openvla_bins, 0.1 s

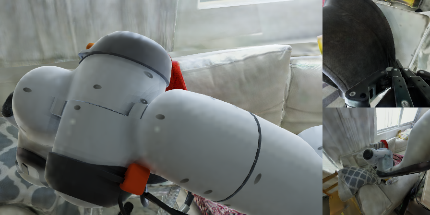R -187 130 1120, 36 41 84, -82 57 7, 4. Camera 1153, 0 -77 -63

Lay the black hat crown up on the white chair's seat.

128 130 130 128 128 128 1
